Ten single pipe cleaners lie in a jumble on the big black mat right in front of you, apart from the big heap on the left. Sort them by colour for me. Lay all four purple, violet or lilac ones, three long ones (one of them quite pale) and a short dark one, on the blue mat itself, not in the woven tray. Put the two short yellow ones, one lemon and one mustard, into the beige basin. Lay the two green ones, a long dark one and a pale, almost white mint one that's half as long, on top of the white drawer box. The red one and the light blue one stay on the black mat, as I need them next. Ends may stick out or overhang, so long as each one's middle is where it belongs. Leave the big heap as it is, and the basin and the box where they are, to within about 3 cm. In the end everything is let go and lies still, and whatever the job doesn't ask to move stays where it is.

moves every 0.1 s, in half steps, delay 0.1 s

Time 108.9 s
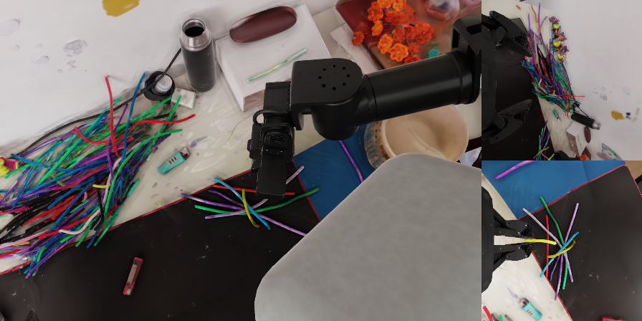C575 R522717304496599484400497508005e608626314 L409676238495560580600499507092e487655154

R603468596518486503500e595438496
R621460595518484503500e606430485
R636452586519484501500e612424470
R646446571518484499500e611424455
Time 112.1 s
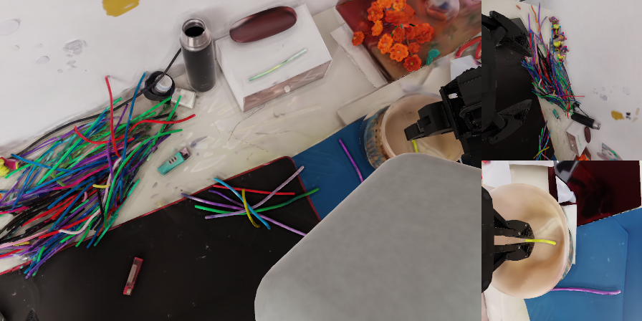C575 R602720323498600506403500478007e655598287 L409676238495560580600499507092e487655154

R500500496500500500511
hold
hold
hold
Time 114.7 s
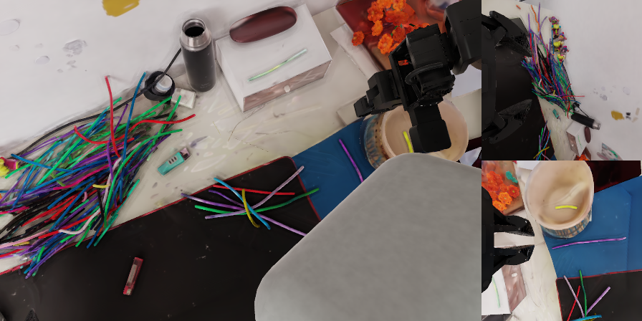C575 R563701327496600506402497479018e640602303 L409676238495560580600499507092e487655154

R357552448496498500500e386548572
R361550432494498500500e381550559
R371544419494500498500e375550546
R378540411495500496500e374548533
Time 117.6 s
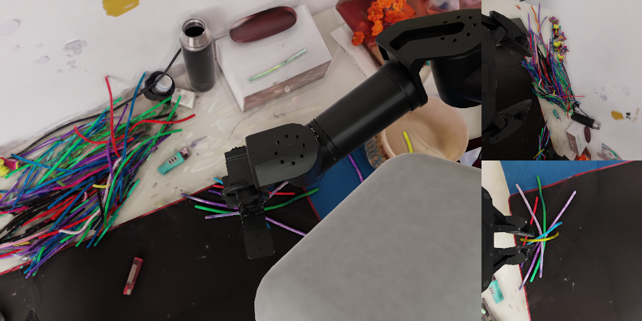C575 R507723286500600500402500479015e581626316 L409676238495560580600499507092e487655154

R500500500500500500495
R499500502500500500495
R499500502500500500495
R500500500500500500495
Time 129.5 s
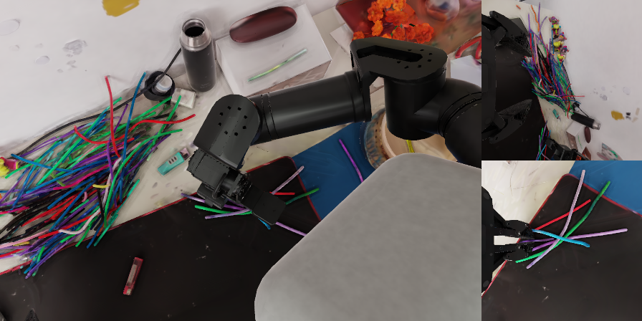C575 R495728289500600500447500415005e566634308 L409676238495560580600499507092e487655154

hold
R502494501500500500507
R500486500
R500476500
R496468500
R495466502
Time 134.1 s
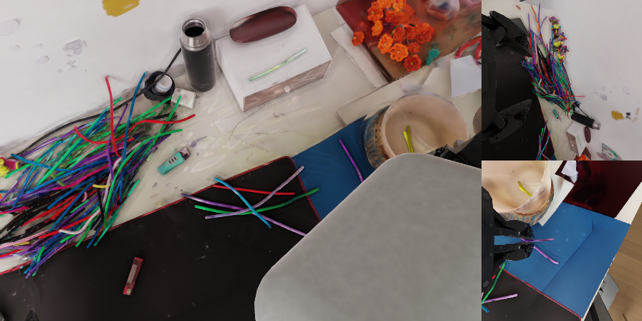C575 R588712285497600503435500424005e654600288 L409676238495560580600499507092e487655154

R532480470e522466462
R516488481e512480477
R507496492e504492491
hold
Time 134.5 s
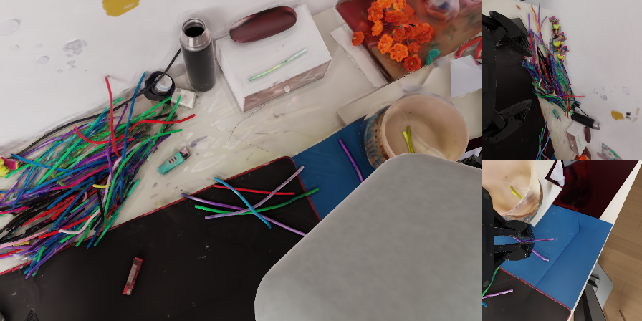C575 R592710281497600502434500425005e657595282 L409676238495560580600499507092e487655154

hold
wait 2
R501514498
R501524498
R499530497
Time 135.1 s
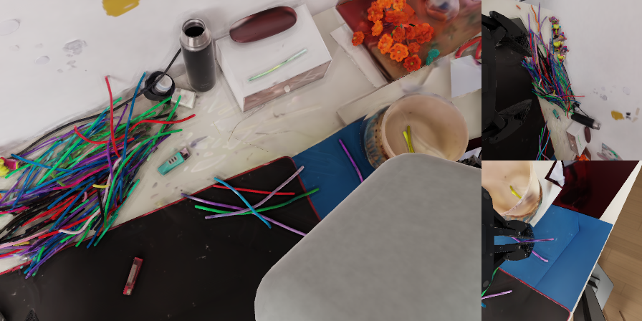C575 R592712281497600503435500424005e657595283 L409676238495560580600499507092e487655154

R502532496
R502524496
R500522496
R499526497
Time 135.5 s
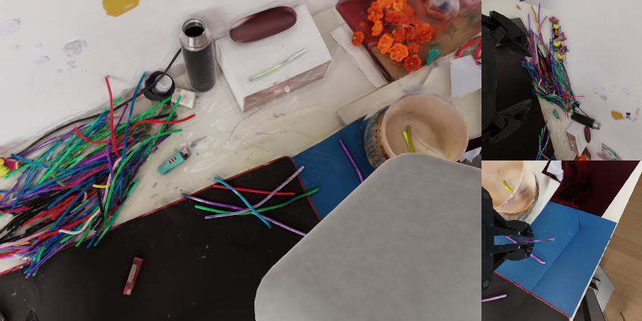C575 R592717281497600503435500424005e656598285 L409676238495560580600499507092e487655154

R499532497
R502532496
R502530496
R502530496
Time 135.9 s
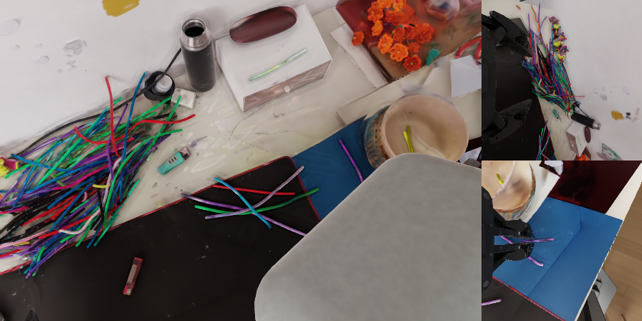C575 R592723281497600503435500424005e654601287 L409676238495560580600499507092e487655154

R499526497
R499518497
R499512497
R499506497500500500514
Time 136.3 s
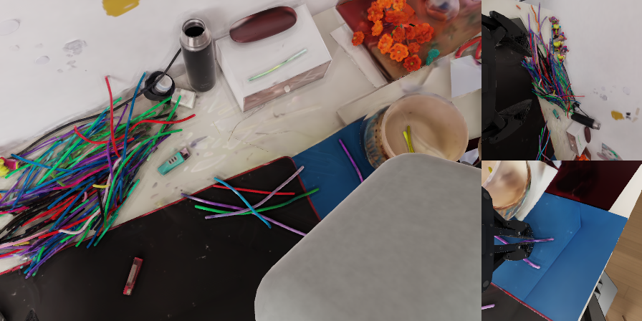C575 R592726281497600503435500424005e653604288 L409676238495560580600499507092e487655154

R501504498500500500514
R499492497500500500511
R500480500500500500505
R497470501
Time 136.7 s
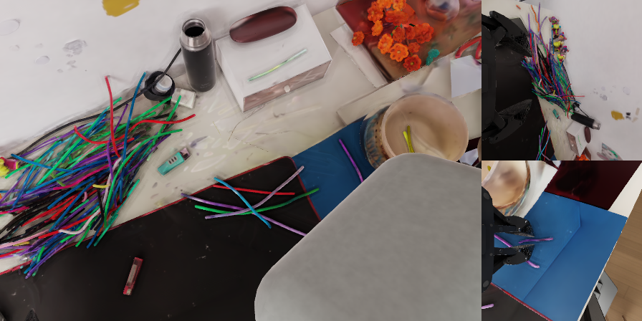C575 R592725280498600502435500424017e653603288 L409676238495560580600499507092e487655154

R496474505
R487478505
R481478503
R474478505
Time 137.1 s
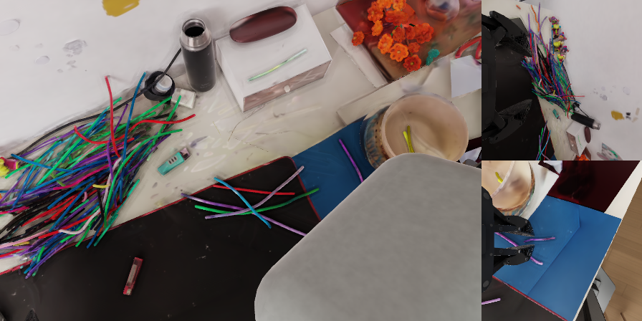C575 R591720281498600502434500425018e654601287 L409676238495560580600499507092e487655154

R474478505
R474478505
R479482504
R486490503
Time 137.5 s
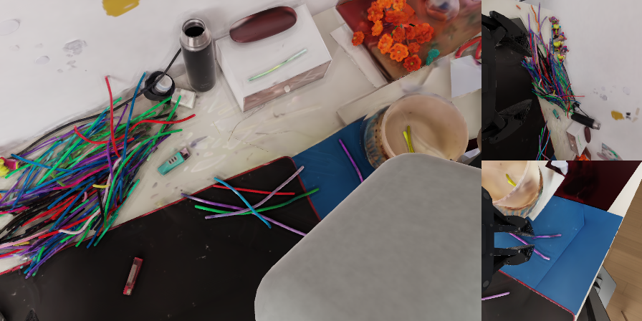C575 R587716281498600502434500425018e653602288 L409676238495560580600499507092e487655154

R493498501
hold
hold
hold
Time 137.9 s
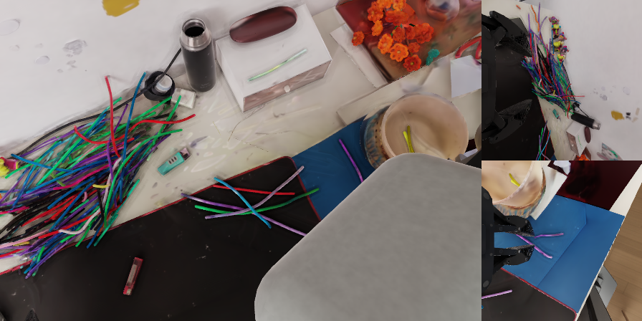C575 R586716281497600502435500424018e653603289 L409676238495560580600499507092e487655154

hold
R495500502e497502503
R479506509499502502500e490514513
R457514515498504504500e476528527
R434520523500506504500e462542541
R416522526498506506500e447550552
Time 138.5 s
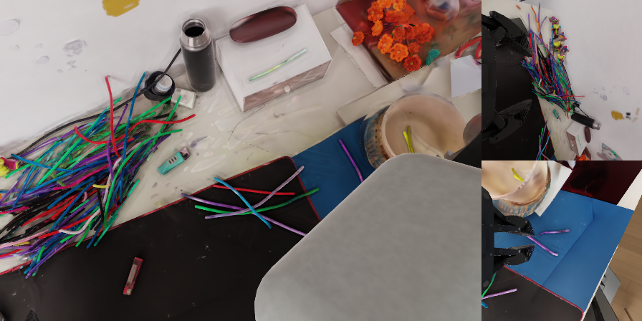C575 R578718284495600502433498426018e647607294 L409676238495560580600499507092e487655154

R400524528498506506500e431554558
R388522532498508504500e414556562
R377518525497508501500e399554562
R370512522498506499500e385548559
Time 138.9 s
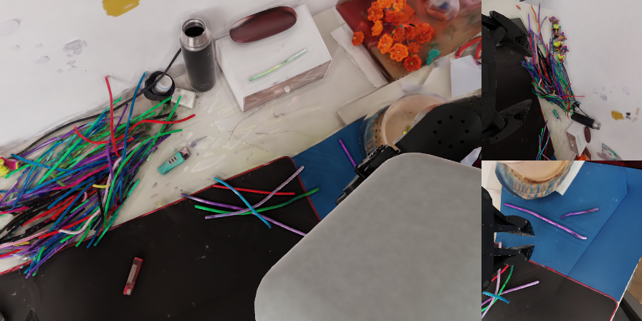C575 R556722289493600500429495430018e631618305 L409676238495560580600499507092e487655154

R366506516500504500500e377540553
R367500508501504498500e374530544
R374494501500504496500e372522534
R381488495500504496500e375512525
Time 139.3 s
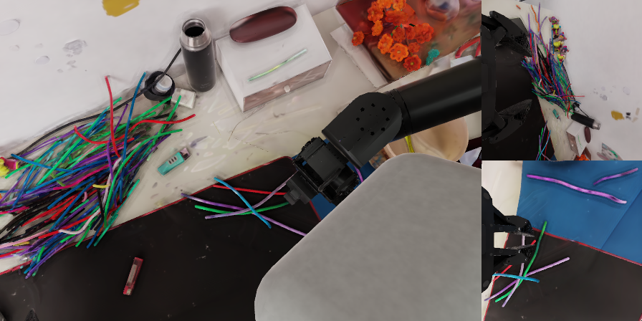C575 R530722290495600499426496433018e607625314 L409676238495560580600499507092e487655154

R393486491502504494500e385504516
R410484487502504494500e398500506
R429484484e418496501
R448488490502502496500e440496499
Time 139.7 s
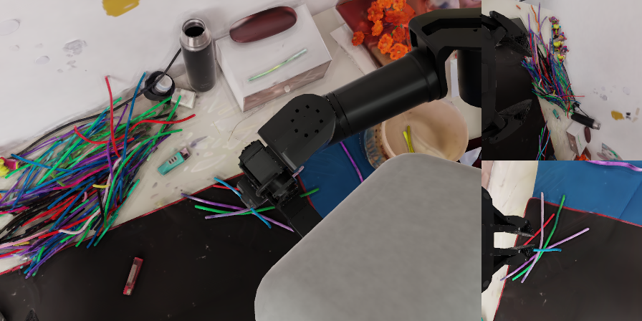C575 R511719287498600499424498435018e588626317 L409676238495560580600499507092e487655154

R470494494e462498497
R487498499e483498500
hold
hold
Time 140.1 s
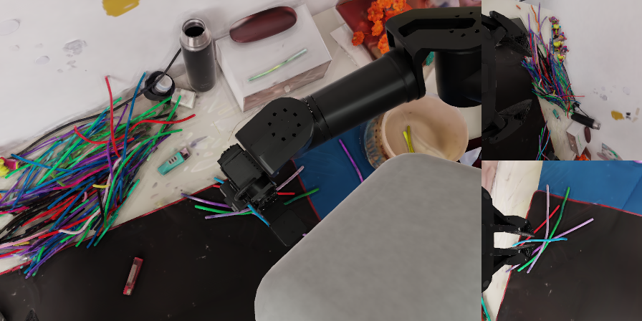C575 R507718286500600500424500435018e581625317 L409676238495560580600499507092e487655154

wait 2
R500512500
R500522500
R503528499
R504526495
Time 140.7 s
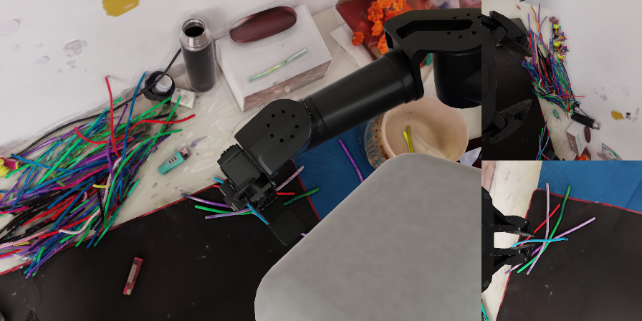C575 R507721287499600500423500436018e581626316 L409676238495560580600499507092e487655154

R502524494
R502520496
R503516497
R503514499
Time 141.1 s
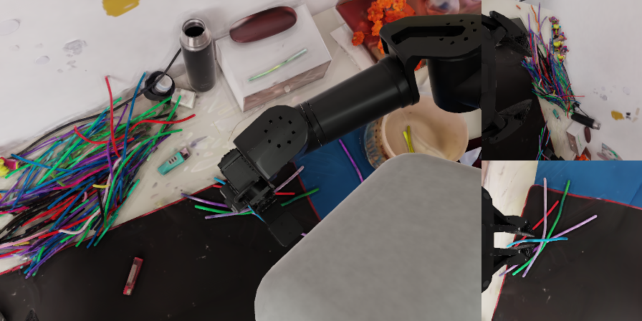C575 R507725287500600500423500436018e580627315 L409676238495560580600499507092e487655154

R502510496498498499495
R502504496500498500495
R501502498500498500494
R501502498500500500494
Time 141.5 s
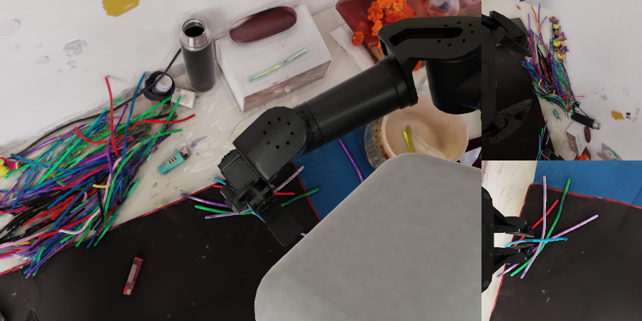C575 R507726286500600500424500435014e580628315 L409676238495560580600499507092e487655154

R503502499500500500495
R502500496500500500495
R501500498500500500495
R502502501501500498495
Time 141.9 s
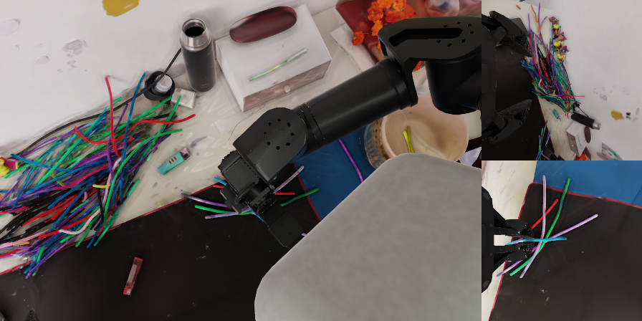C575 R507726286500600500424500435006e580628315 L409676238495560580600499507092e487655154

R502500501500500500495
hold
hold
R500494500500500500507
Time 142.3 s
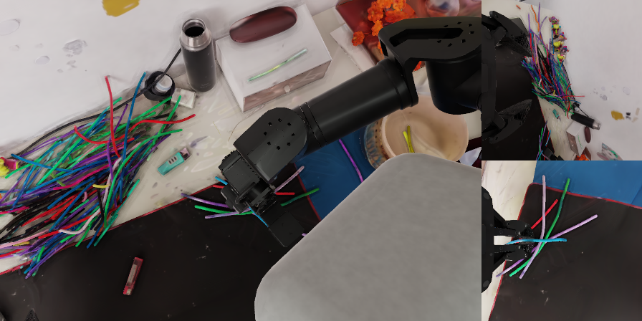C575 R507726286500600500424500435005e580628315 L409676238495560580600499507092e487655154

R500486500
R499476502
R497470503
R496466505
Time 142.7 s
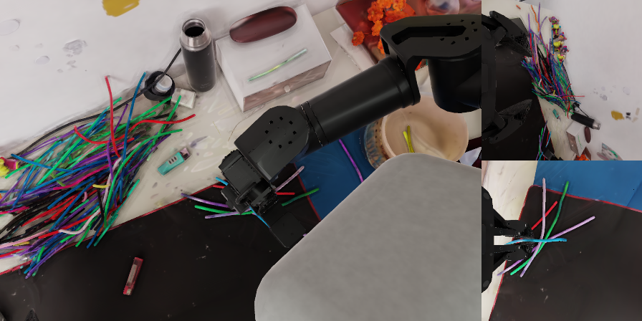C575 R508723286500600500424500435005e581627316 L409676238495560580600499507092e487655154

R497472503
R496484505
R498494504
R498498504
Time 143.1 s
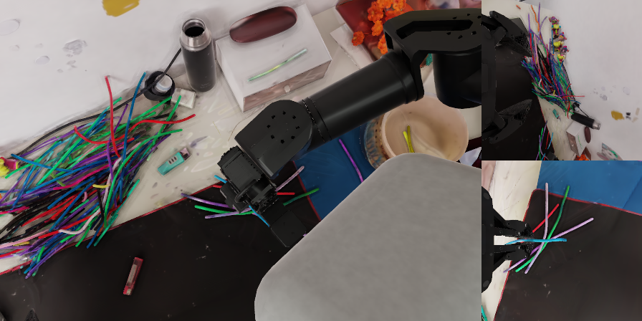C575 R507720286500600500424500435005e580625317 L409676238495560580600499507092e487655154

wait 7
R486500475504480506500e480490502
R469500423514436519500e441466506
R480506375518400525500e412444503
R510510392513414516500e426448500
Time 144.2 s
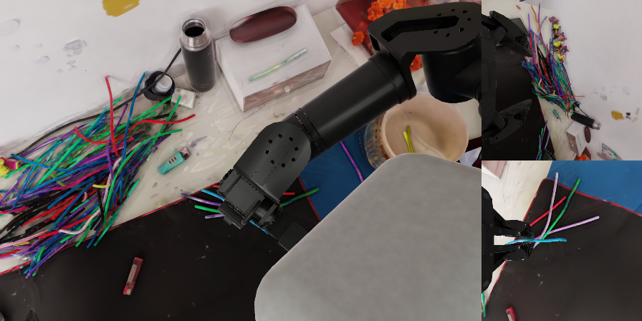C575 R502720273486599505454498411005e574621317 L409676238495560580600499507092e487655154

R521508454507458503500e466472499
R509504495504490500500
hold
hold
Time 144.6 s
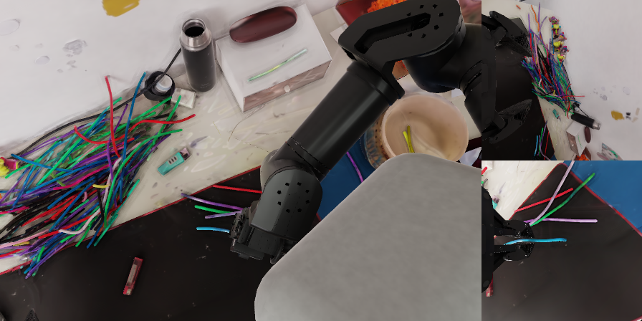C575 R504720267484598505470500405005e567616317 L409676238495560580600499507092e487655154

R503502497
hold
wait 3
R500510500
R500522500
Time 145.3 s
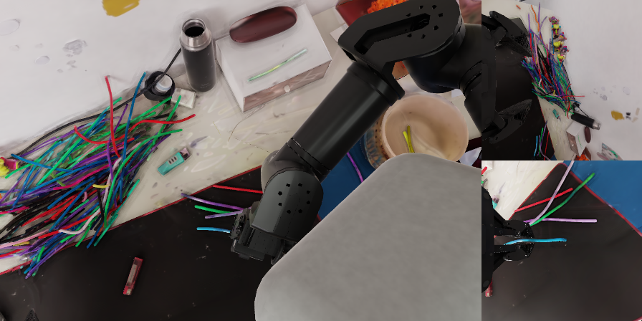C575 R504721267483598506471500404005e567617317 L409676238495560580600499507092e487655154

R500526500
R500524500e509528493
R500520500e514530493
R501516498
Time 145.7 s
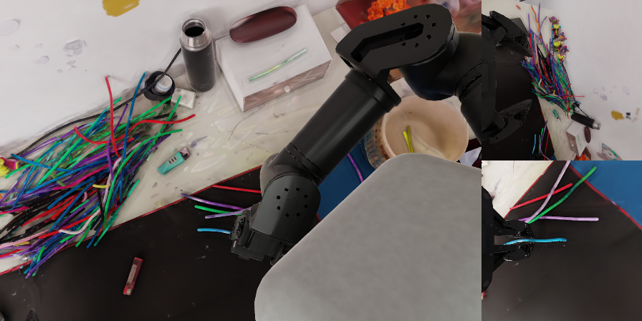C575 R504726267484598506471501404005e567620316 L409676238495560580600499507092e487655154

R500510500
R499508502
R499506502500500500514
R500504500500500500513e514518497
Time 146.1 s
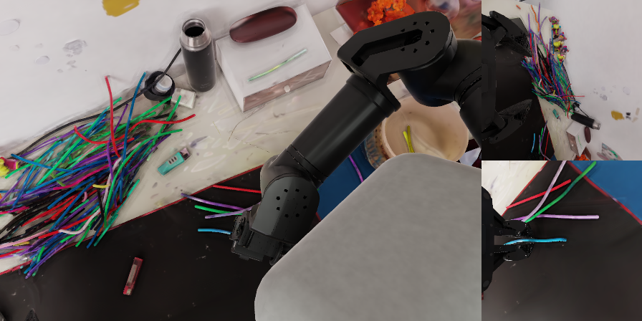C575 R504728267483598506470500404007e569623315 L409676238495560580600499507092e487655154

R500490500498500499511e518514499
R500476500
R497468503
R498468504
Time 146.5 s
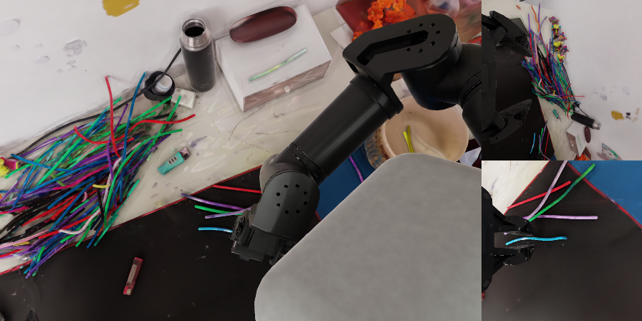C575 R505724266484599505471500404018e570624315 L409676238495560580600499507092e487655154

R498470504
R498482504
R498494504e506506500
Re507508499
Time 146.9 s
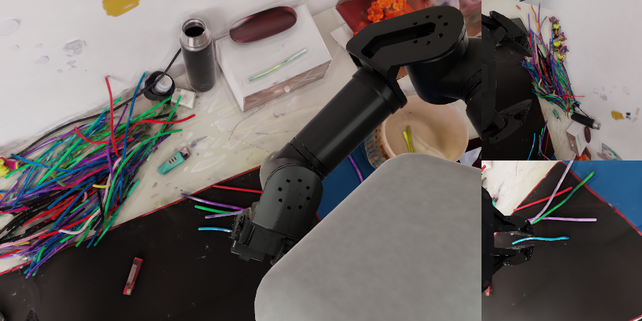C575 R504721267484599505471500404018e571622316 L409676238495560580600499507092e487655154

hold
hold
hold
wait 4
R493496495499504502500e503506499
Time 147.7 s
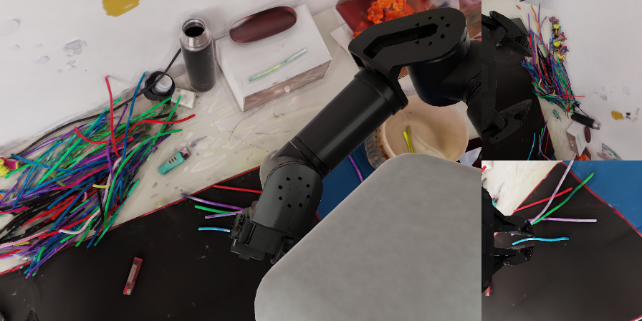C575 R504721267484599505471500404018e572624315 L409676238495560580600499507092e487655154

R474488485494514509500e509518493
R449476473488526514500e519538486
R433464468480540518500e529554477
R423454477474556522500e539568468
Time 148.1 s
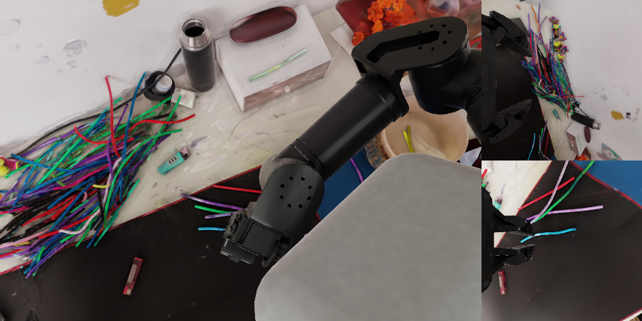C575 R495716264476597502454490412018e575630313 L409676238495560580600499507092e487655154

R430450497470570520500e551576460
R448454522466580514500e558580448
R471466549464588509500e566578438
R505484573462594502500e574574431
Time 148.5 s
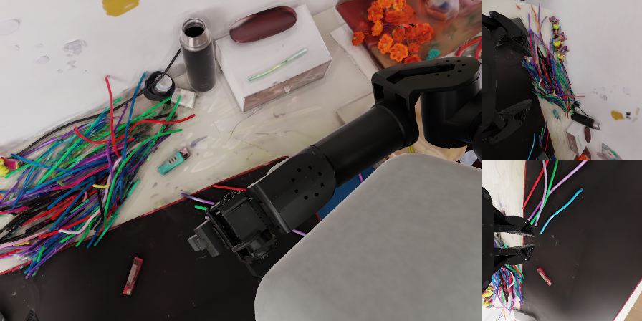C575 R484707269465594499417468454018e586644303 L409676238495560580600499507092e487655154

R543506585461598495500e580566425
R580524589461598489500e582554421
R610540580462592482500e582544421
R628548567463586479500e579532424
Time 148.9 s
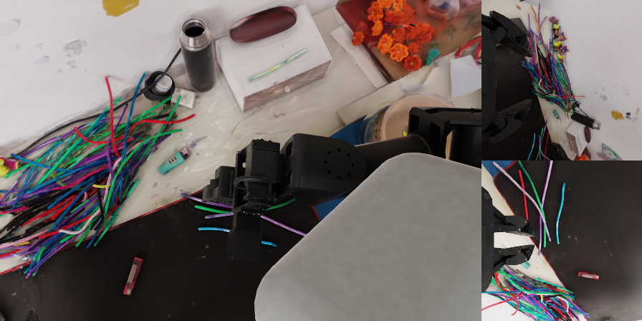C575 R498711288471596497407473525018e601655289 L409676238495560580600499507092e487655154

R636550549468578478500e573520428
R633544533473568480500e567512437
R616536517476556484500e556504447
R589526508484542487500e540500460
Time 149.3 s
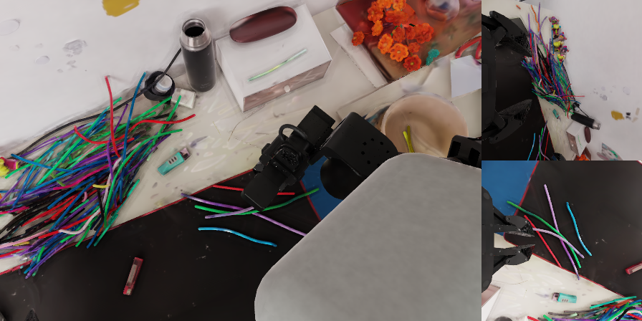C575 R524720297482598489429495571018e614658278 L409676238495560580600499507092e487655154

R553514502490524492500e522500477
R520506498496508498500e511500489
R503500499
hold
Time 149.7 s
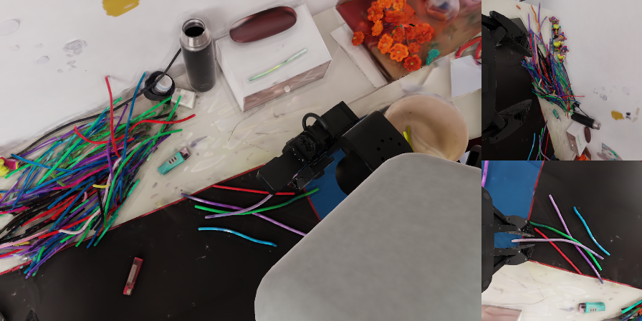C575 R531722297484598487437500578018e618658274 L409676238495560580600499507092e487655154

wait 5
R501510498
R501520498
R503524499
R502522501e501494513
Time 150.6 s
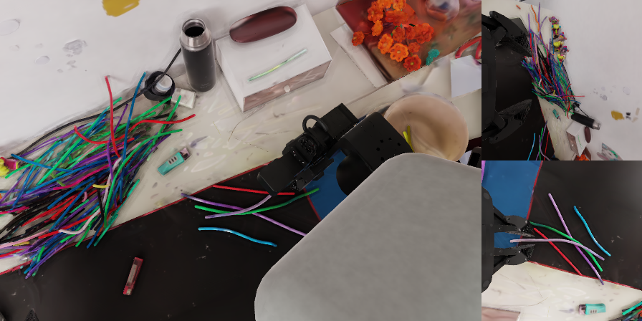C575 R531724297483598487437499577018e618658274 L409676238495560580600499507092e487655154

R500516500e501492518
R503512503
R501510503
R502508501501500498495
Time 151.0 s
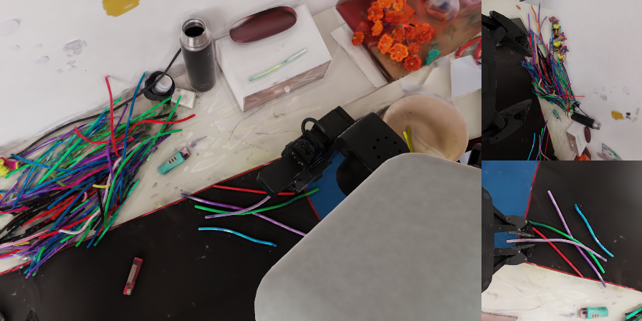C575 R531727297483598487437499578018e618658275 L409676238495560580600499507092e487655154

R502504501499500497495
R500502500500500500494
R498500504500502500495
R500500500500500500495
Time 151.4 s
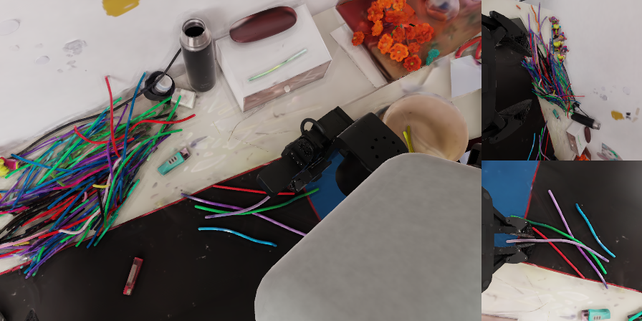C575 R531728297484598487437500578012e618658275 L409676238495560580600499507092e487655154

R500500500500500500495
R499500502500500500495
R499500502500500500495
R499500502500500500495
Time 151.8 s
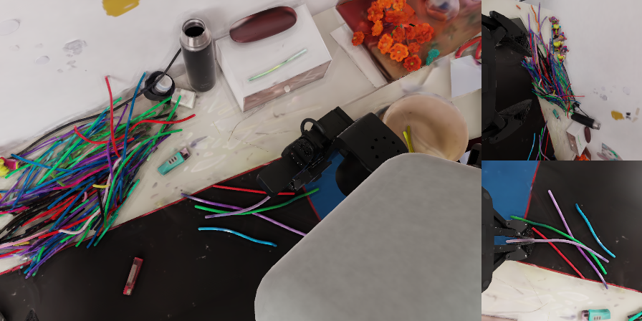C575 R531728297484598487437500578005e618658275 L409676238495560580600499507092e487655154

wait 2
R500492500500500500507
R500486500
R499476502
R501472503e505488524
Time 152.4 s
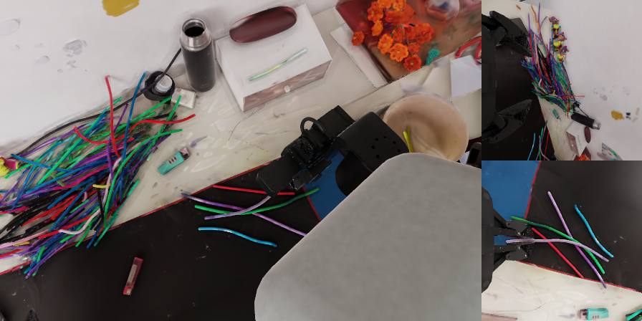C575 R531725296484598486437501577005e618657276 L409676238495560580600499507092e487655154

R500468504e506484528
R499474502
R500488500
hold
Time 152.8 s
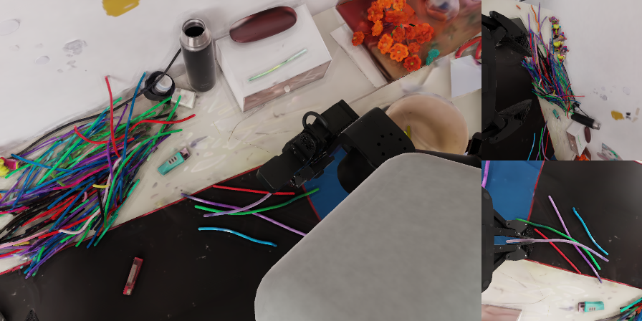C575 R531721297484598487437500578005e619656279 L409676238495560580600499507092e487655154

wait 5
Re500500500
R502500501500496500500e501498503
R504502502503488499500e502496505
R504502506503482499500e503494508
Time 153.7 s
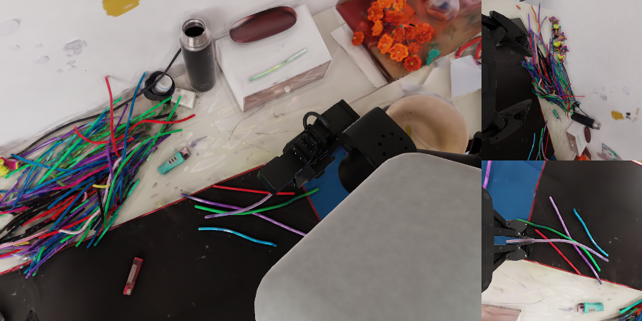C575 R531721297484598487434500575005e619655280 L409676238495560580600499507092e487655154

R508504507503478497500e504492510
R511504511503474497500e507490514
R513504510503470497500e509488515
R519504512503468497500e510486517
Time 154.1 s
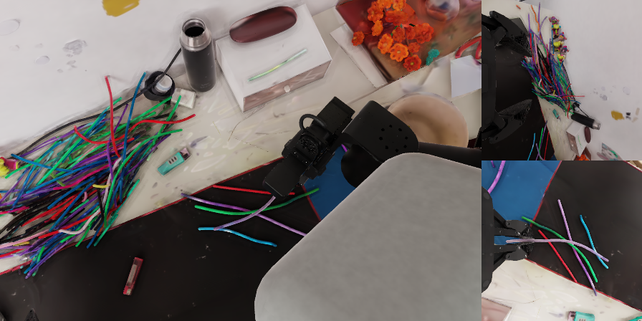C575 R533721298488598486421499561005e621653282 L409676238495560580600499507092e487655154

R521504511503466497500e512484518
R525504512503462497500e511482520
R527502513502460496500e511482520
R531500515502460496500e511480520
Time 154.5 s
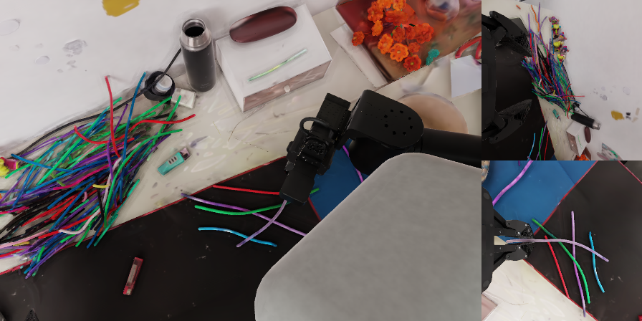C575 R537722299494599485407500537005e623650285 L409676238495560580600499507092e487655154

R533498514502460496500e511480520
R536498513501460498500e514478519
R538496513501460498500e515478517
R541492515501460498500e513478516
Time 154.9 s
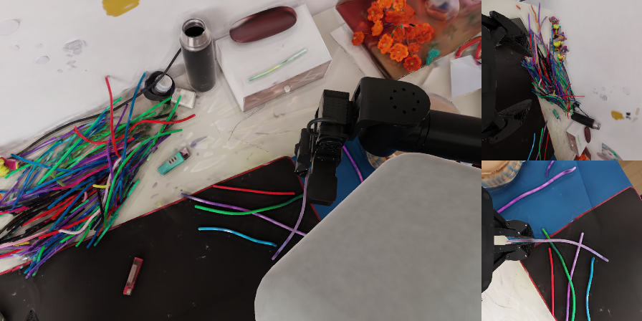C575 R544722300500599485400501507005e626646289 L409676238495560580600499507092e487655154

R542490513500460500500e513478516
R543490516498462499500e513478516
R541488515498466499500e511480515
R541486515500468500500e512480513
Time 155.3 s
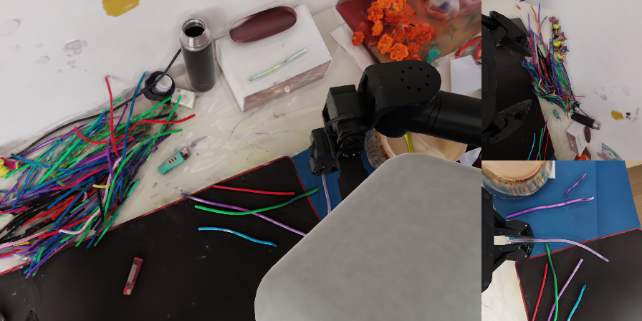C575 R553720302505599484402501479005e628642292 L409676238495560580600499507092e487655154

R540488512500470500500e511480511
R536488513498472499500e509482510
R531488513497476501500e507486509
R528488511499480502500e509486506
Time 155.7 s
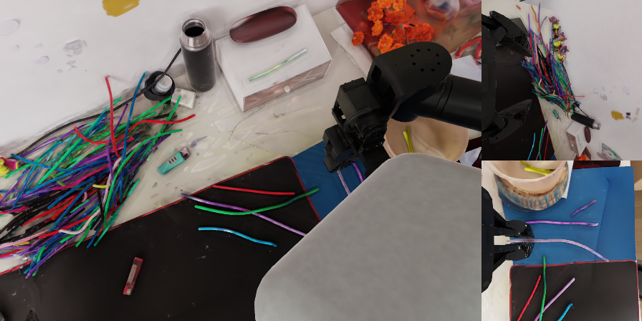C575 R560717303507598484409500459005e630638294 L409676238495560580600499507092e487655154

R524490510500484500500e507488505
R517492507500490500500e505492504
R511496505500494500500e504494502
R506498502e502498501
